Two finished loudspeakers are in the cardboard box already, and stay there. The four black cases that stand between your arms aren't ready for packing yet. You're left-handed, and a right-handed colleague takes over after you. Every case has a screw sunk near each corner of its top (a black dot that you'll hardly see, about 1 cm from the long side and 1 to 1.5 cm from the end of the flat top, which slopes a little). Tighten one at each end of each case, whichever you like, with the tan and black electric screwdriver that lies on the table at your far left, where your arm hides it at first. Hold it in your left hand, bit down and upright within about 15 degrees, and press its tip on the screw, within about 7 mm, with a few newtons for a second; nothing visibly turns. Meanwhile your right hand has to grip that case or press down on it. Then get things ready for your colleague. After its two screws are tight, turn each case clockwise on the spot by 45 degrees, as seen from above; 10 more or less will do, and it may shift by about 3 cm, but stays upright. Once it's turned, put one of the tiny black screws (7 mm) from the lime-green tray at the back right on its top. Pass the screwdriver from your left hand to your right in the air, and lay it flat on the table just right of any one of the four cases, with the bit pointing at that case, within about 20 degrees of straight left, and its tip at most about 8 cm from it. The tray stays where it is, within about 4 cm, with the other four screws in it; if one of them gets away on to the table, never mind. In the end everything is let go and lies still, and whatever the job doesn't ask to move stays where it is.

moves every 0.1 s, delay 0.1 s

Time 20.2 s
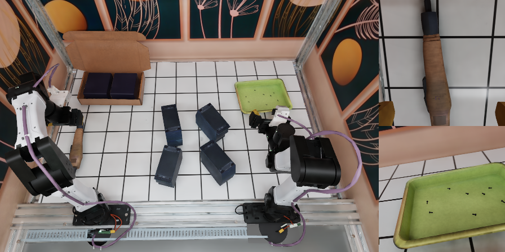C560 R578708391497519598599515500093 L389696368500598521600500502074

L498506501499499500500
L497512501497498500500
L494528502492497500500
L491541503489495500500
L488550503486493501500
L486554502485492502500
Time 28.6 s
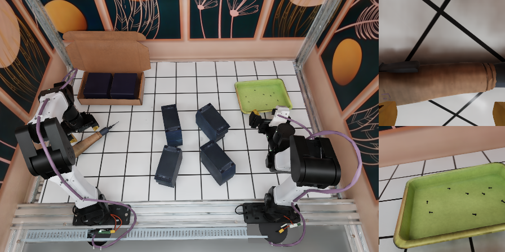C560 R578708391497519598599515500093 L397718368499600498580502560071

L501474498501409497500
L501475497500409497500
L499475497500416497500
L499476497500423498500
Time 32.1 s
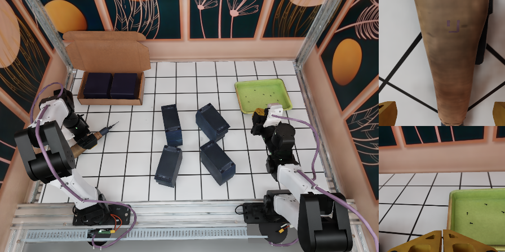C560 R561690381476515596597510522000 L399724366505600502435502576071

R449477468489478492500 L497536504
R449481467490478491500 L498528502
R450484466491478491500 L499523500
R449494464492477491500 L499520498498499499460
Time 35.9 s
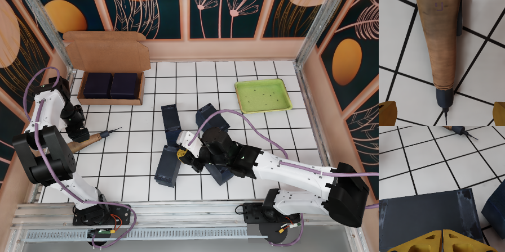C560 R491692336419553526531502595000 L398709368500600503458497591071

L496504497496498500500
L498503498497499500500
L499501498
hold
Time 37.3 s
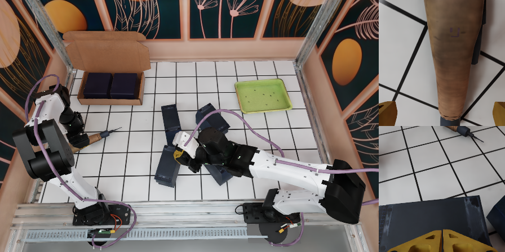C560 R488692335419553523529502596000 L395720364502600496452505588071

R490491497503495505500 L502540512508502497500
R492492497503495505500 L503531513508503498500
R493492497503495504500 L503526511507503498500
R493493497503495504500 L503519509506503498500
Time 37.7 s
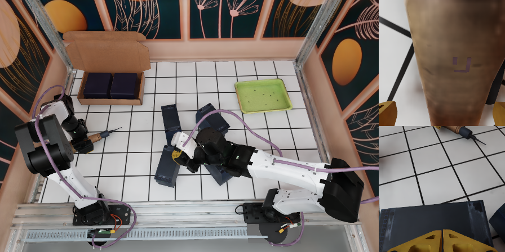C560 R486692335418553523528502596000 L395731365504600497452504587071

R493493497503495504500 L504515507505503498500
R494495498502496503500 L505511505504503498460
R496497498501497502500 L505509504503503498460
R498499499 L505509502503503497460
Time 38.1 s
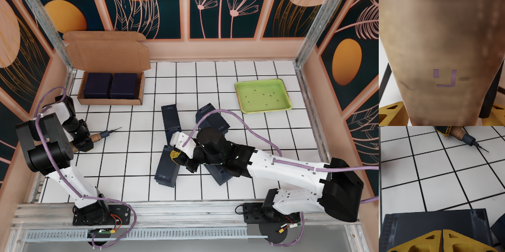C560 R485690334416550521525501597000 L394733366503600500452502588044

L506509502503502497464
L506509502503502497464
L505508501502502497464
L507501501502503497490
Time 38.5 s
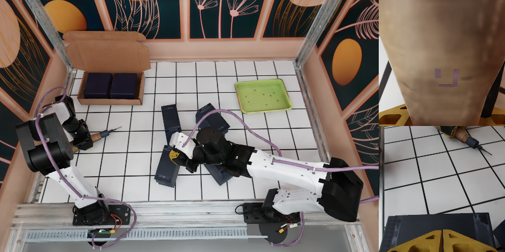C560 R484690334415549520523501597000 L394733366504600500452502588036

L508494501502504497490
L511476501502506497490
L514458501502507497490
L519435501504511498490
L520416503506514500490
L529410500513523502490
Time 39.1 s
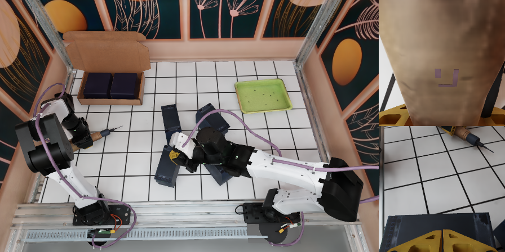C560 R484690334415549520523501597000 L397726366507600498456505590036

L537415493516529503490
L549429483521540504490
L555438481524548505490
L558446481530554506490
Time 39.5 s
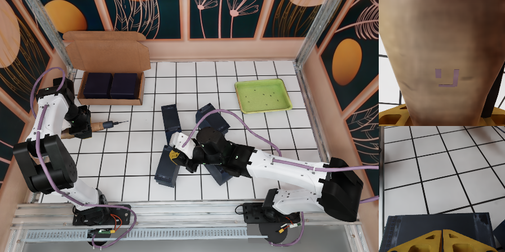C560 R484690334415549520523501597000 L407704366504599512484488598036

L558451481532557507490
L556452482536558508490
L556450486540558509490
L556447488544558509490
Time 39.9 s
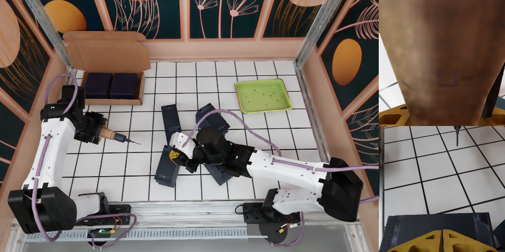C560 R484690334415549520523501597000 L425693356511594531536467587036

L556444490547558508490
L556441492551556507490
L556437492555556506490
L557433491559555505490
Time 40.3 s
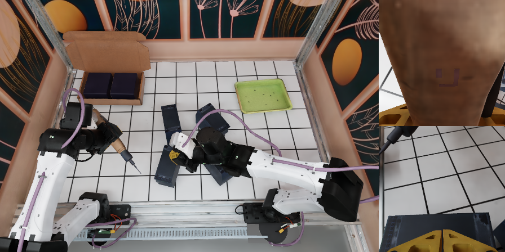C560 R484690334415549520523501597000 L440684346528584547576451542036

L557428489562554503490
L557423487565552500490
L557418484567551497490
L555414481570548494490
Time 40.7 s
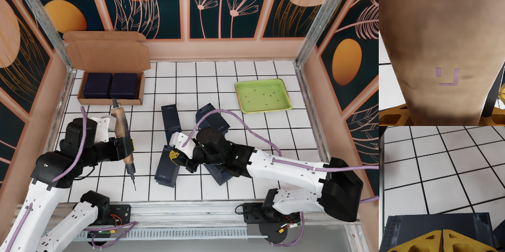C560 R484690334415549520523501597000 L454676337551567554585452478036

L554411477572546490490
L547415478567539486490
L539418480562533483490
L528425487551522481490
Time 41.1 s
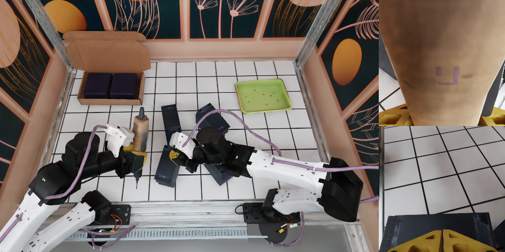C560 R484690334415549520523501597000 L467670329574547547563474427036

L520430491543516480490
L514433494534510479490
L509433497529507479490
L508433497526506479490
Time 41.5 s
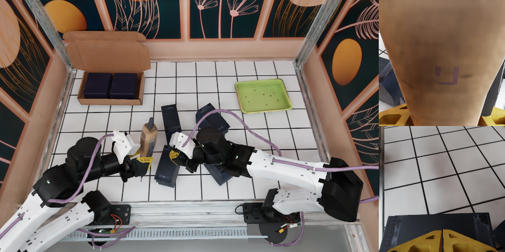C560 R484690334415549520523501597000 L472668327581539544551489415036

L507434497524505479490
L507436496523505479490
L507436495523505479490
L506439496521505480490
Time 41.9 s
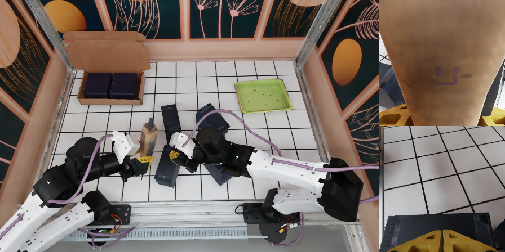C560 R484690334415549520523501597000 L472666327582536544550492414036

L507446498519504482490
L506454502515502485490
L505460504513501487490
L504466505511500489490
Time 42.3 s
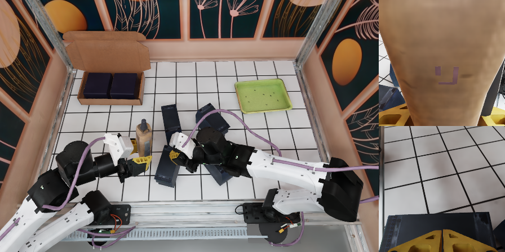C560 R484690334415549520523501597000 L473659324587524544546496411036

L503471504509499491490
L502475504508499493490
L501480504506498494490
L500485504505498496490
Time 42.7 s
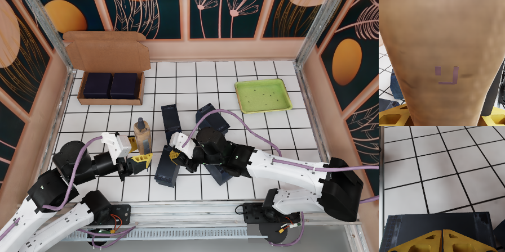C560 R484690334415549520523501597000 L474655325588517544545498410036

L500488504503498497490
L500493502
L499496502
hold
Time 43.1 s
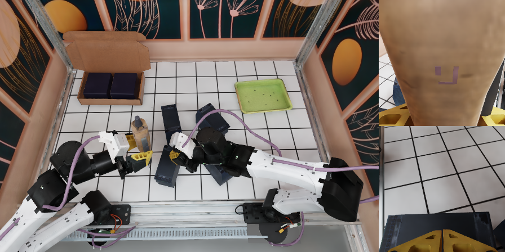C560 R484690334415549520523501597000 L474651325589512544545500411036

hold
L500502501
L500502501
L500502500
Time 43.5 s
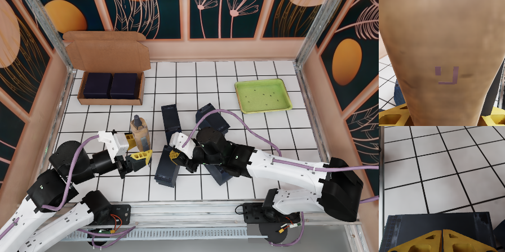C560 R484690334415549520523501597000 L474651325588512545545500411036

L500502500
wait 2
R500503500 L499503498
R500505500 L499505497
R501512499 L498509496
R501518499 L497514495
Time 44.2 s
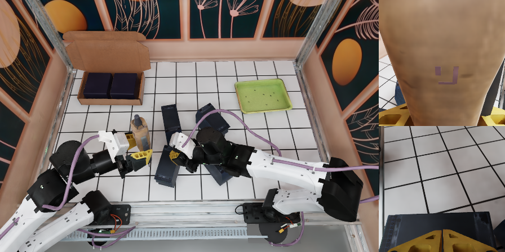C560 R484690334415549520523501597000 L474651326588512545546500411036

R502526499 L497521496
R502530499 L498529498
R501527499 L500534499
R500519500502501503500 L501533500
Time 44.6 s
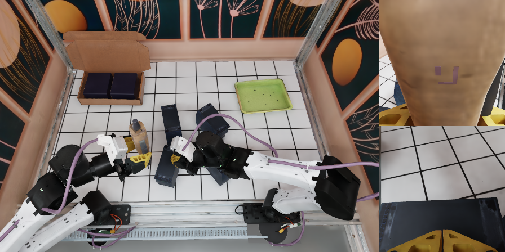C560 R485698333417552519523502597000 L473653324588511545546500411036

R499511501503501504500 L502533501
R499506501502501504500 L501531502
R499504500502501504500 L500527502
R500504500502501503500 L501523501
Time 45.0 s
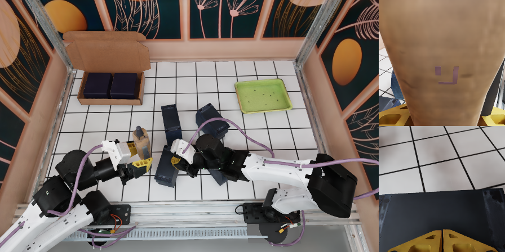C560 R485701333416551520523501597000 L473662324588513545545500411036

R501505499 L501518501
R501505499 L501515501
R501506498 L501512502
R501505498 L501510501
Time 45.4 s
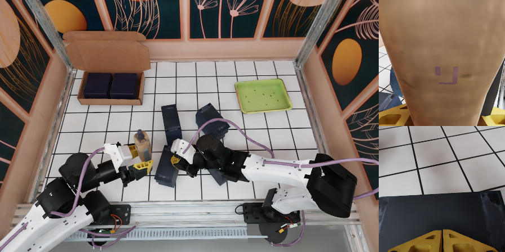C560 R485701334416550521524500597000 L473665324588513545545500411036

R500502498 L501510501
L501510501
L501510501
L501510501
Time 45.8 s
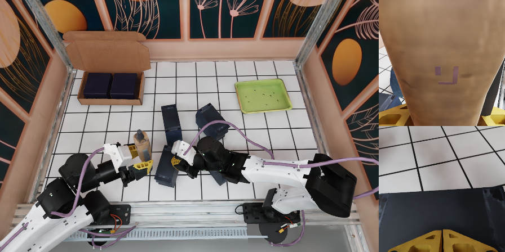C560 R485702333415549521524500597000 L473665324588512545545500411036

L501509501
L501505501
hold
hold
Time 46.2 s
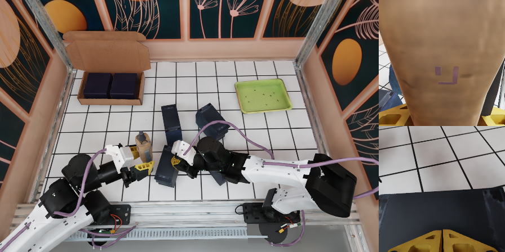C560 R485702333415549521524500597000 L473668324588513545545500411036

hold
hold
hold
hold
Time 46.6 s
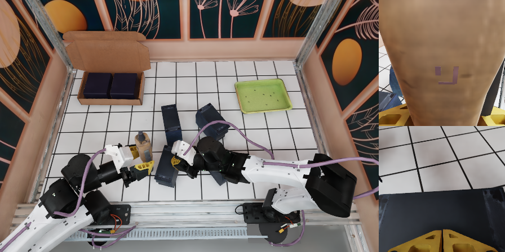C560 R485702333415549521524500597000 L473667324588512545545500411036

hold
L501499500
L503497500
L507492501
L510488501
L512485502
L511480503
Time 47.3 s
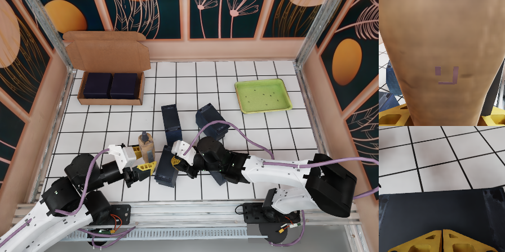C560 R485702333415549521524500597000 L475669324589515544544500410036

L507479503503498496490
L505480503504498495490
L502485503503498494490
L502492502503499495490
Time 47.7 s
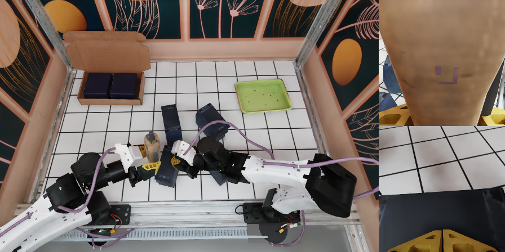C560 R485702333415549521524500597000 L478669324588517544545500410036

L502496501502499496490
L501502500
L501502500
hold
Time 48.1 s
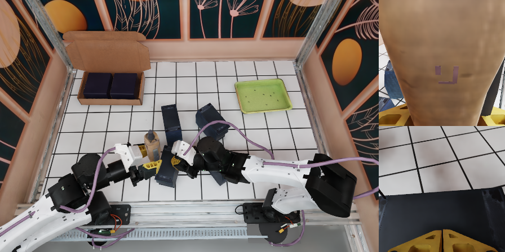C560 R485702333415549521524500597000 L478668325588513545545500411036

hold
hold
hold
R507517497497500494500 L501502499
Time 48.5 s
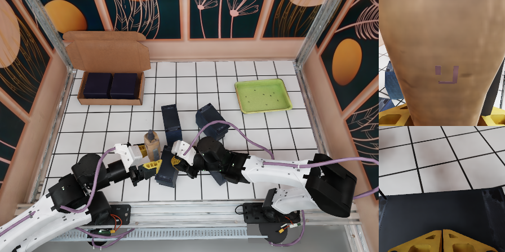C560 R485702333415549521524500597000 L478668325588513545546500411036

R514533494494500488500 L502502498
R517538493493500486500 L502514498497500505490
R520544492492500484500 L501526499494500509490
R521546491491500483500 L499534500493500511490
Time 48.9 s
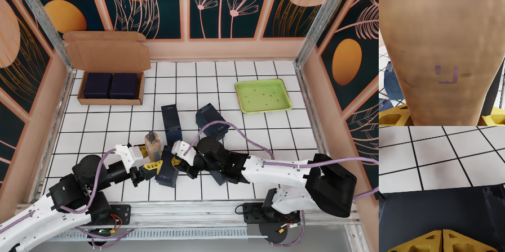C560 R485702333416549521524500597000 L479668325588512545546500411036

R522547491491501483500 L497541499491500513490
R523550490491501482500 L497542498491500514490
R525552489490501481500 L497544498490501515490
R526554489490501480500 L497546498490500516490
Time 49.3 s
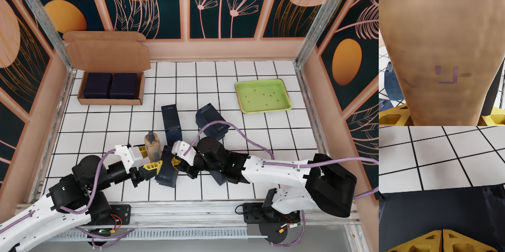C560 R485702333416549521524500597000 L479668325588512546546500411036

R528556488489501479500 L497549498489500516490
R529559487489501478500 L496551498489500517490
R530561487488501477500 L496553498488500518490
R529559487489501478500 L496551498489500517490
R527556488489501479500 L497548498489501516490
R526554489490501480500 L497546498490500516490
R525552489490501481500 L497544498490501515490
R523549490490501482500 L497542498491500514490
R522547491491501482500 L498539498491501513490
R516535493493500487500 L498526499494500509490
R509524496495500492500 L499512500497500504490
R504510499498500496500 L499502499499501502490
R499497501500500501500 L499491500500501500490
R499498501 L499484500
L499477501
L500472508
L502469513
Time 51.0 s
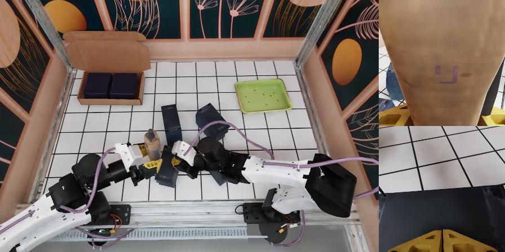C560 R485702333415549521524500597000 L479667325588512546547500412036

L505475525
L511481530501505500490
R499499501 L517482534502507499490
R499499501 L521479535505508498490
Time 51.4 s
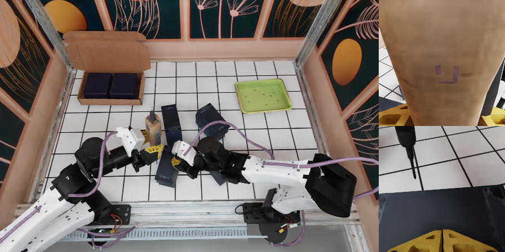C560 R485702333415549521524500597000 L479664335585516551552497415036

L521473527508509496490
L518471522510508494490
L512469512511507493490
L509469508511507494490
